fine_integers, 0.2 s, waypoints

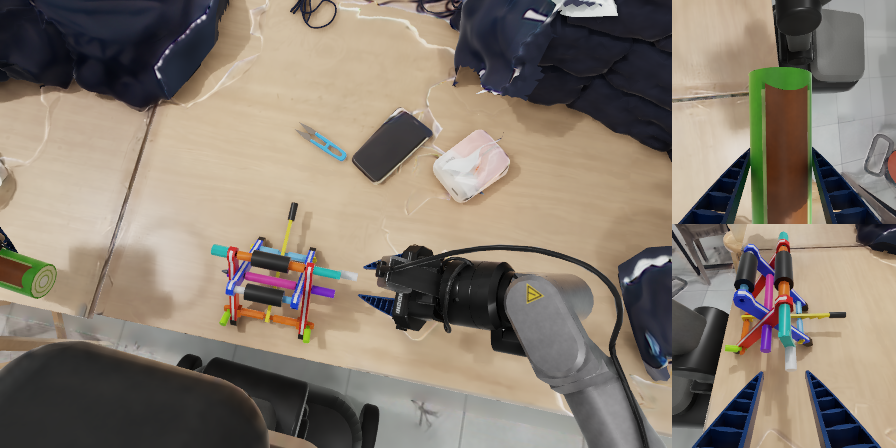R 278 -152 150, -5 74 -67, 100 6 0, 41. L 153 414 171, -26 -33 -91, -97 4 26, 56. Camera 189 -120 911, 21 6 -98, 26 -97 0
27786,-15150,15013,-16643,-17706,-7381,4125,15314,41434,17097,19218,-19094,762,5593

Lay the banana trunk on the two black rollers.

27769,-15154,15010,-16648,-17696,-7387,4228,16654,38934,16882,19196,-18685,1253,1545
